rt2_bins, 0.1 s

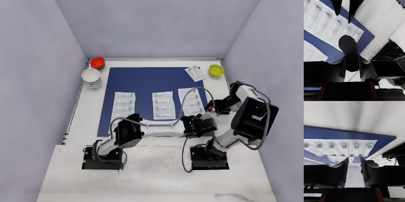R 238 -332 79, -2 30 -96, -99 -14 -2, 43. L 134 -243 90, 47 -50 -73, -74 -67 -2, 35. Camera -113 14 851, 48 0 -88, 0 -100 0

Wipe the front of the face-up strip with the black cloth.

0 128 128 128 128 128 128 132 128 128 128 128 128 128 186
